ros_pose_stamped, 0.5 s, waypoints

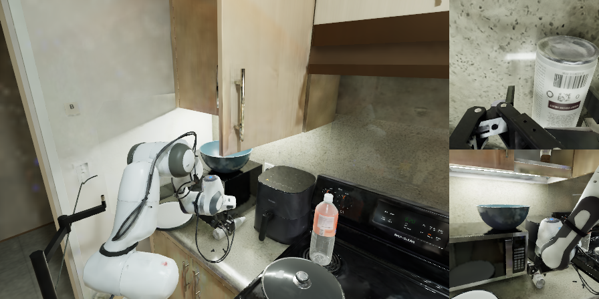R 585 168 31, 26 -4 -97, 11 99 -1, 75. Camera -232 -530 858, 71 61 -33, 65 -76 0
pose: {position: {x: 0.5847, y: 0.1681, z: 0.0313}, orientation: {x: 0.052, y: 0.990, z: -0.011, w: 0.130}}
gripper: {position: 0.0745}

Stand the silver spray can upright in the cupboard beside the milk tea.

pose: {position: {x: 0.6056, y: 0.1740, z: 0.0203}, orientation: {x: 0.055, y: 0.990, z: -0.007, w: 0.129}}
gripper: {position: 0.0739}
